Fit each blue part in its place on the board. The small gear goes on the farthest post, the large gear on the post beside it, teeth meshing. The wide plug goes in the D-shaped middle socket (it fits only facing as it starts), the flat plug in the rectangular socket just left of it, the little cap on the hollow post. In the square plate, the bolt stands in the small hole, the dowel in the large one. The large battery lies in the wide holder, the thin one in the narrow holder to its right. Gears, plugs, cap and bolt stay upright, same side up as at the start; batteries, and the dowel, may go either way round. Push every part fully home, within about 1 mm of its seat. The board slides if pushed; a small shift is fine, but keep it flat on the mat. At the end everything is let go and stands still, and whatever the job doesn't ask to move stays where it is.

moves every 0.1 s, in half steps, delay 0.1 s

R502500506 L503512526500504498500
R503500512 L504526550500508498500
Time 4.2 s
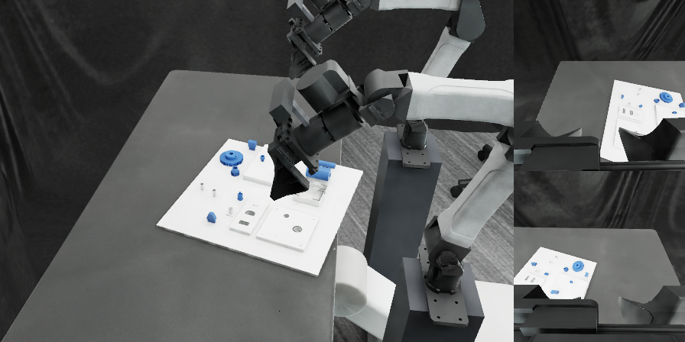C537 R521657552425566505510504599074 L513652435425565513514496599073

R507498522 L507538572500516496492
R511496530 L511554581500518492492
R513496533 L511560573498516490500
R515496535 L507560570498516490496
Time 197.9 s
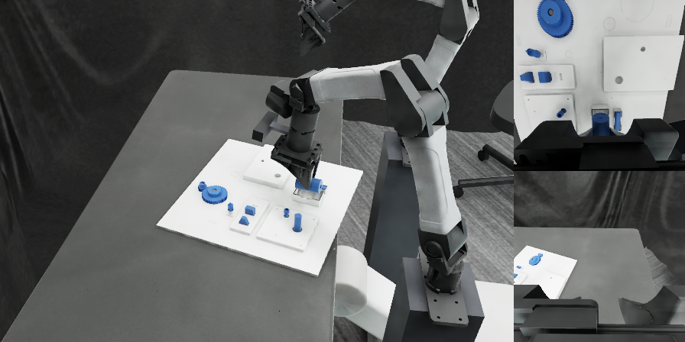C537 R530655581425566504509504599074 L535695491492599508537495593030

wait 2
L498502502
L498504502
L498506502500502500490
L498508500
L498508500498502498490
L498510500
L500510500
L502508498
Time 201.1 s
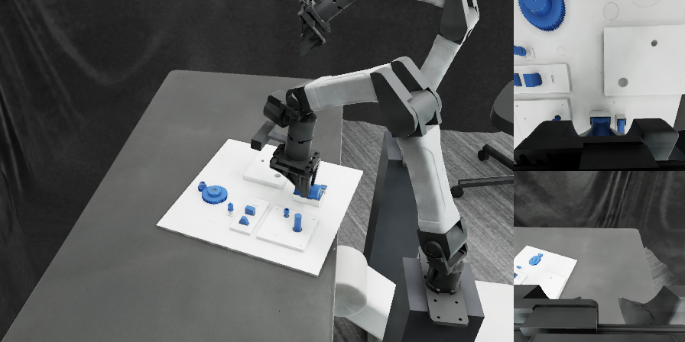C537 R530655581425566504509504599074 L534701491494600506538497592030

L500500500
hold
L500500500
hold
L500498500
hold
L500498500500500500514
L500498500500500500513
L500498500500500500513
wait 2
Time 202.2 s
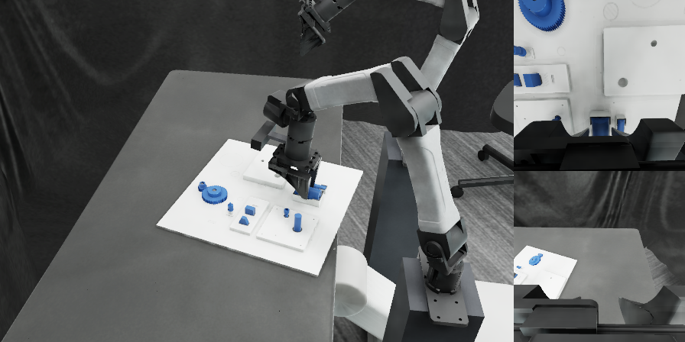C537 R530655581425566504509504599074 L534701491494600506538496592042

hold
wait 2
L504474502502500502500
L506448504506500506500
L506426496509508514507
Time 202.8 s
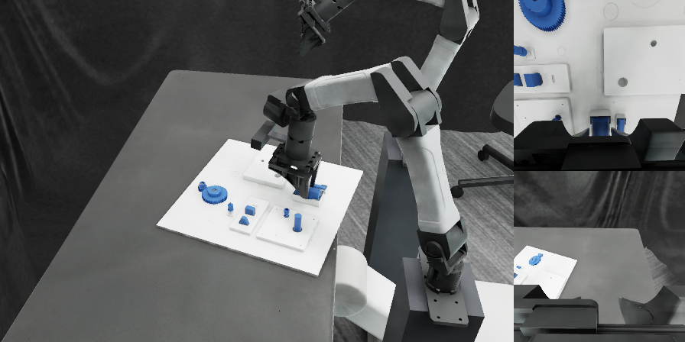C537 R530655581425566504509504599074 L534701491494600506538497592042

L505408488515514523507
L497408478517522529514
L493426472517526531509
L485452471515530531515
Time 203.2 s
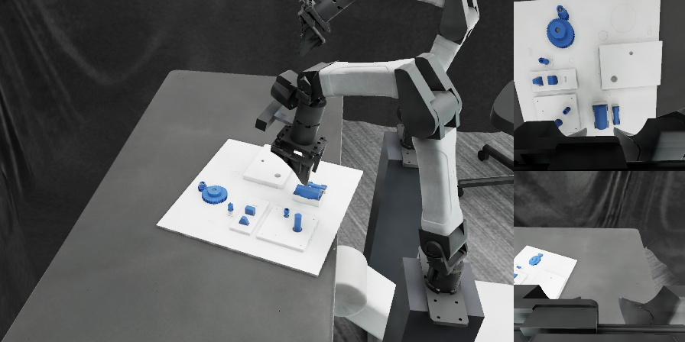C537 R530655581425566504509504599074 L535688489485598515545493589056

L479466473515532529509
L467456471513526525510
L461440470511522520500
L465444474507516512500
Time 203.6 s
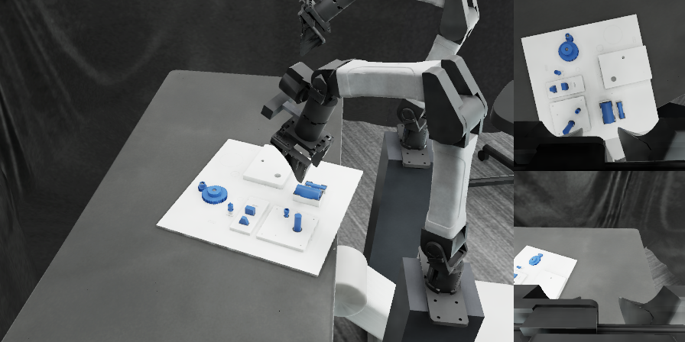C537 R530655581425566504509504599074 L532682484476594523556494582069

L473450477504512506500
L489468486502508502500
L502484490500506500500
L510496494
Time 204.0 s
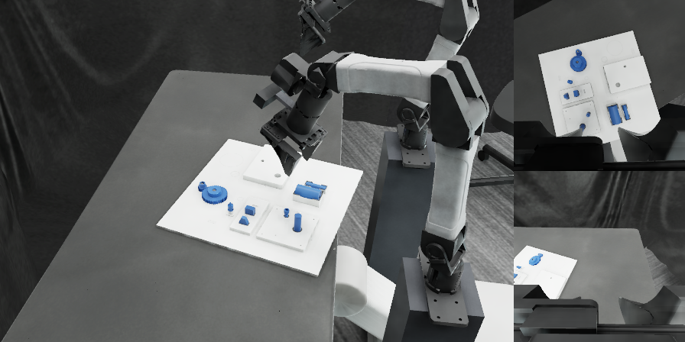C537 R530655581425566504509504599074 L526676481473592527560495580070

L512496497
L508496498
L508496498
L506496498
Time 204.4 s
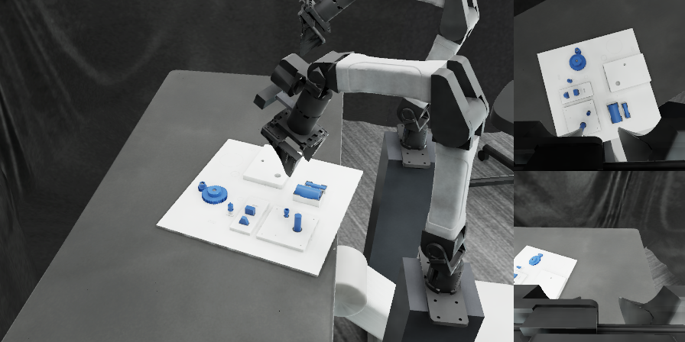C537 R530655581425566504509504599074 L527676480474593526561495579070

L506496498
L504496498
L504498498
L504502498
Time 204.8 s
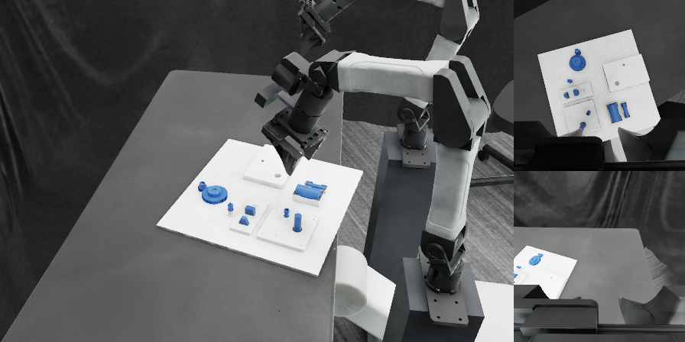C537 R530655581425566504509504599074 L527675480473593527561494579070

L502504498
L502506498
L502504498
L502504500
hold
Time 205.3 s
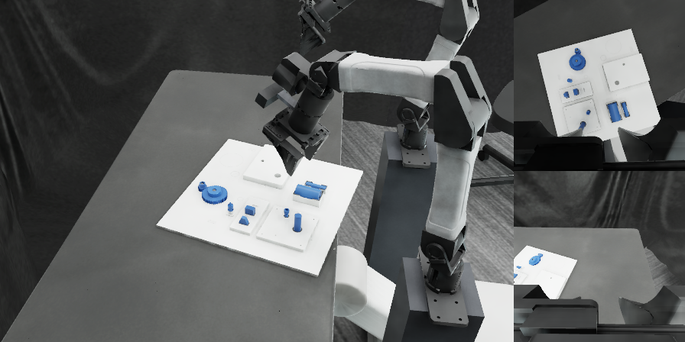C537 R530655581425566504509504599074 L528675480474593527561494579070

hold
hold
hold
hold
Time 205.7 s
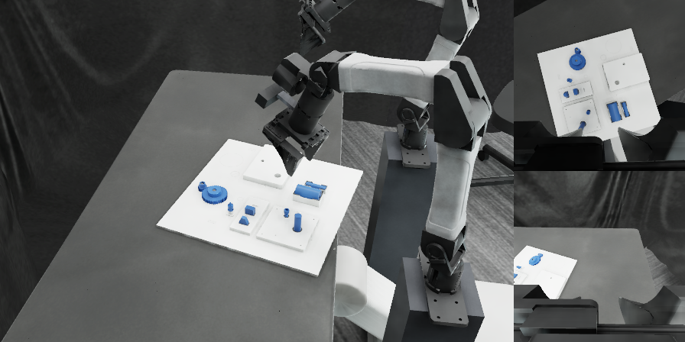C537 R530655581425566504509504599074 L528675480474593527561494579070

hold
hold
hold
hold
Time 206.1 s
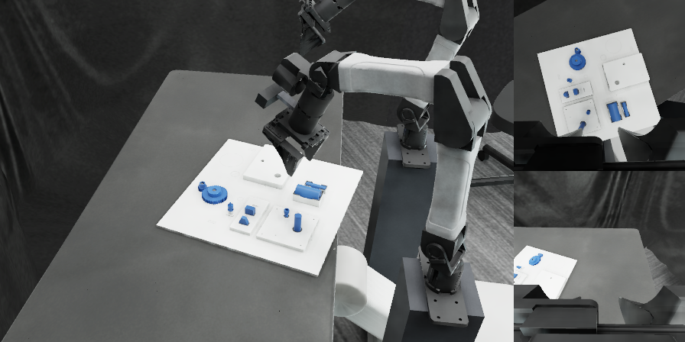C537 R530655581425566504509504599074 L528675480474593527561494579070

hold
hold
hold
hold
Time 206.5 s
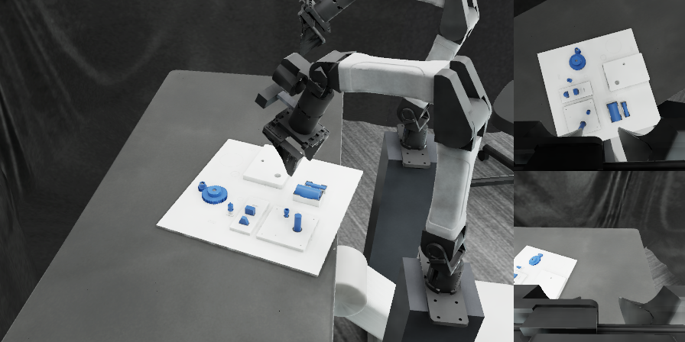C537 R530655581425566504509504599074 L528675480474593527561494579070

done
